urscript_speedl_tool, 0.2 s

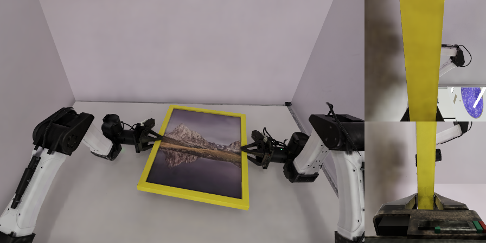R 231 604 538, -99 1 13, 0 -100 1, 21. L -76 604 590, 99 -1 -12, -1 -100 1, 21. Camera 688, 1 65 76, 100 -1 0

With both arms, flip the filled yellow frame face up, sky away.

speedl(in_tool([-0.013, -0.032, 0.006, 0.34, -0.08, 0.03]), a=5) # right
rq_move(148) # right
speedl(in_tool([0.001, -0.018, 0.000, 0.13, 0.00, 0.00]), a=5) # left
rq_move(255) # left
